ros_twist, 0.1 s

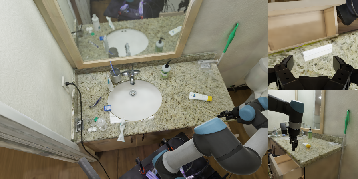R 553 90 58, -30 24 -92, -68 62 39, 72. Camera -154 208 1213, 29 35 -89, 77 -64 0

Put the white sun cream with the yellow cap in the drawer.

twist: {linear: {x: 0.059, y: 0.097, z: 0.023}, angular: {x: 0.21, y: -0.39, z: 0.95}}
gripper: {position: 0.072}
